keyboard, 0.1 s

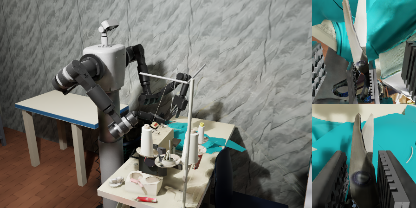R 80 825 1873, 80 43 41, 46 0 -89, 18. L 143 781 1897, -31 94 -15, 39 -2 -92, 48. Camera 984, 0 34 94, 100 0 0

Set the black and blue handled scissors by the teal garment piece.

R> x18 L> a4 f9 s1 x1
